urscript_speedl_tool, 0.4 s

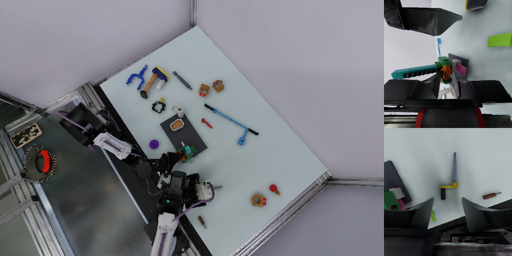R 9 895 -52, 60 78 15, 24 0 -97, 79. L -61 879 90, 94 33 2, -32 93 -19, 31. Camera 955, 0 97 26, 100 0 0

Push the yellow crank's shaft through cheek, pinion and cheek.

speedl(in_tool([0.001, 0.000, -0.001, 0.00, 0.00, 0.01]), a=5) # right
rq_move(15) # right
speedl(in_tool([0.000, 0.000, 0.000, 0.00, 0.00, 0.00]), a=5) # left
rq_move(199) # left
